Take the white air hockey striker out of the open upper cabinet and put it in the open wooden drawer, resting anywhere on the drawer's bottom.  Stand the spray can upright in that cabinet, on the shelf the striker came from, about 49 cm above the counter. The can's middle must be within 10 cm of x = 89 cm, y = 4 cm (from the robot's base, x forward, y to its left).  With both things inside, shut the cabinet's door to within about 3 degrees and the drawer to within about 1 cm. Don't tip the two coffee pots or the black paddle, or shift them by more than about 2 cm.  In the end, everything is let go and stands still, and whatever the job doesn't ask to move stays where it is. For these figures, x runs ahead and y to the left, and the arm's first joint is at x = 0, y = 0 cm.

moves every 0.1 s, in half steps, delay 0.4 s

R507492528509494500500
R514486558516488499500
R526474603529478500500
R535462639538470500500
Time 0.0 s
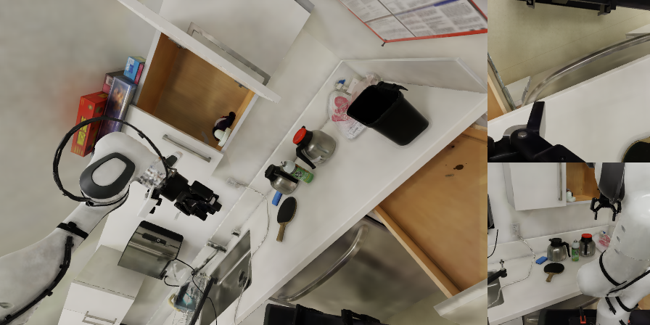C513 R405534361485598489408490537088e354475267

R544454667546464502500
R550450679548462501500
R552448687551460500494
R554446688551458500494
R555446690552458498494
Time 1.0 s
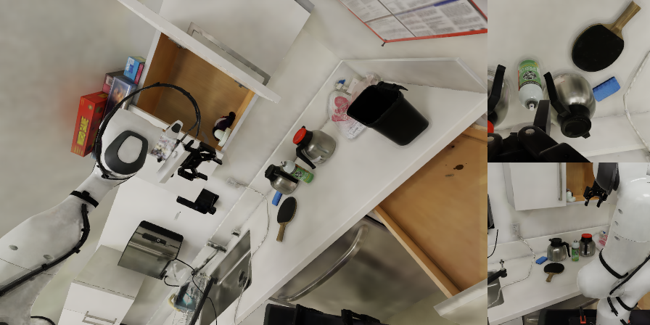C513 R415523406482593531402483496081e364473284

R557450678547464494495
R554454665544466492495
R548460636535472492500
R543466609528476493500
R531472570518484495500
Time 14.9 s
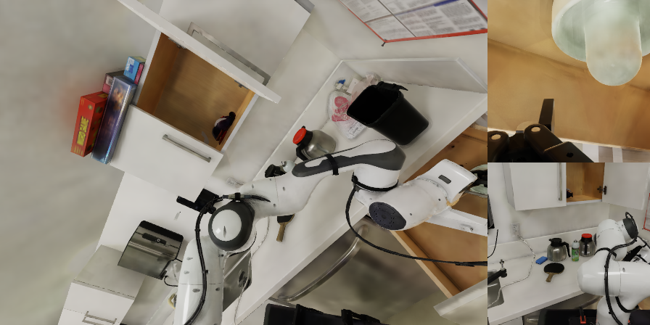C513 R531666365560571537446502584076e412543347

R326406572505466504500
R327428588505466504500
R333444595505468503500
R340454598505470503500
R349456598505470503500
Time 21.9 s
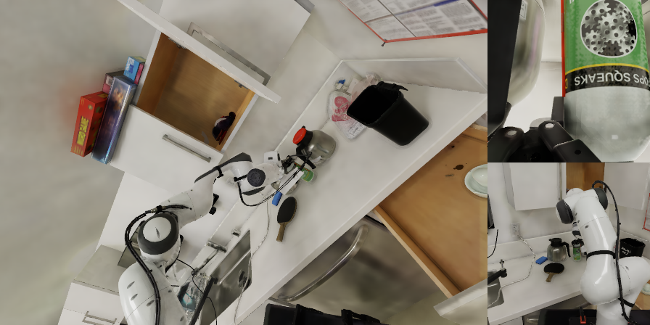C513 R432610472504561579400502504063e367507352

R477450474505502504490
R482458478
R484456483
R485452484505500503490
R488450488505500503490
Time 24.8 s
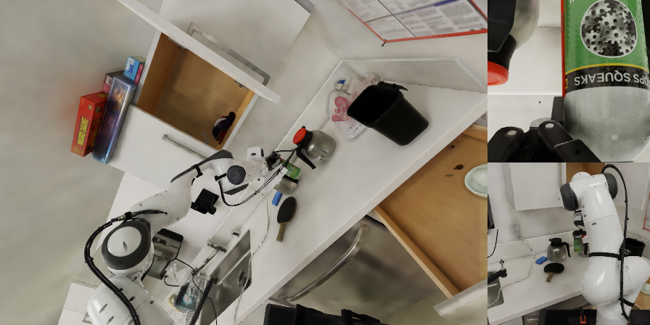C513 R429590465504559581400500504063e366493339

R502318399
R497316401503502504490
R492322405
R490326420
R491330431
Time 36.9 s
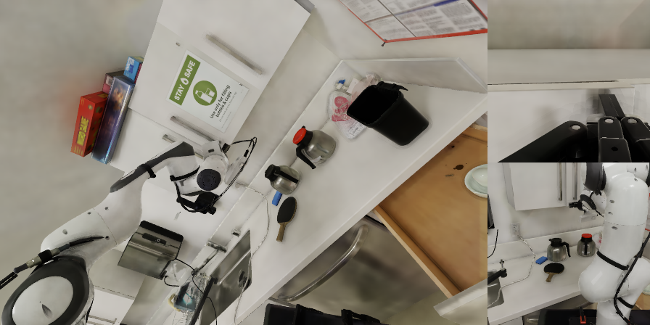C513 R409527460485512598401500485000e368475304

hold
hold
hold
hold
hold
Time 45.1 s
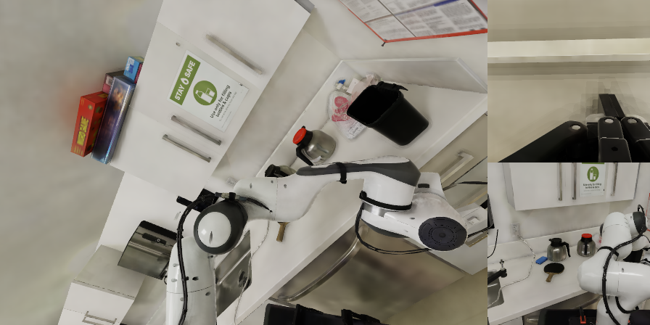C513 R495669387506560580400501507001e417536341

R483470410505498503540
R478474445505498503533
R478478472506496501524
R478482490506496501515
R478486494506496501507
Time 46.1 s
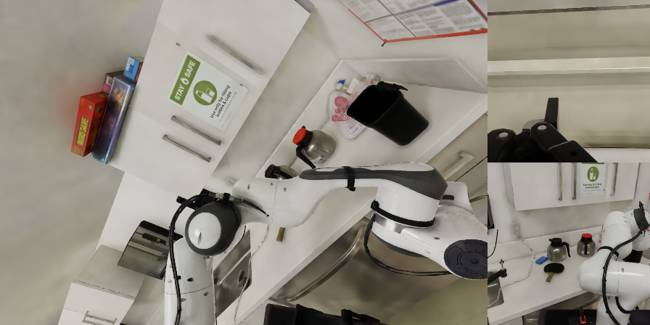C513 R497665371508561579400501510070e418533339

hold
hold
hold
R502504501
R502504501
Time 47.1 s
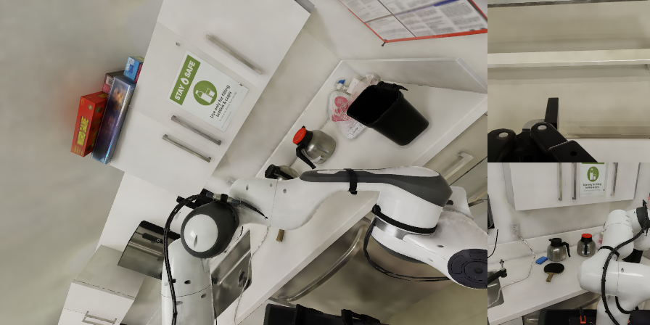C513 R495663370507558581400500508070e419531337

R503504499
R503504499
R503504499
R503504499
R503504499
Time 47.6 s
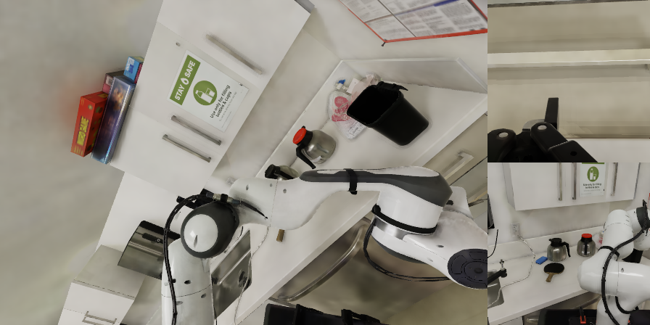C513 R495663370507558581400500508070e419531337

R503504499
R503504499
R503504499
R503504499
R503504499
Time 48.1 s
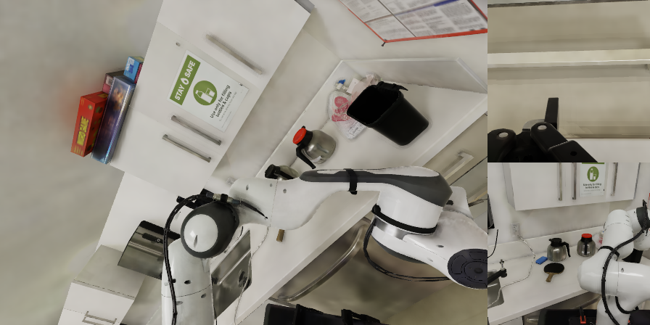C513 R495663370507558581400500508070e419531337

done
